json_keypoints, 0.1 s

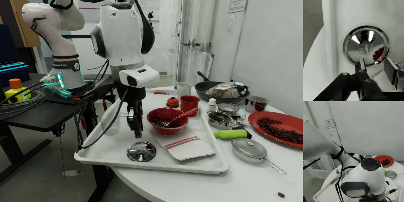R 503 -303 85, 12 3 -99, -20 98 1, 30. Camera 636 -673 362, -22 89 -41, 97 25 0
{"arm": {"points": [488.7, -306.5, 204.5, 507.6, -327.5, 85.2, 497.8, -278.3, 85.5]}}

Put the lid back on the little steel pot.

{"arm": {"points": [494.7, -309.4, 162.0, 512.6, -331.3, 42.7, 504.5, -281.7, 43.0]}}
